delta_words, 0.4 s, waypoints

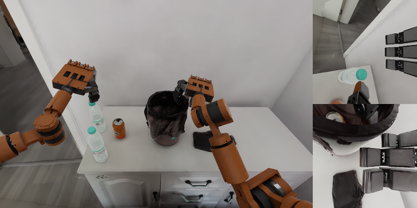R 139 485 623, -37 93 -9, -85 -37 -38, 0, tips -136 -58 126, -132 -87 100, -68 -78 90, -48 -102 76. L -338 433 617, -21 98 5, -71 -19 68, 78, tips -133 52 135, -172 141 128, -146 169 126, -118 191 115. Base. Head -8 38. Camera 695, 0 62 79, 100 -1 0

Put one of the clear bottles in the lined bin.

R left 8 up 1 near 10 tipaway 0t500500500i500500500m500500500r500500500 L right 0 tipaway 0 close 1t500500500i500500500m499501500r499501500 B500500500 E500499
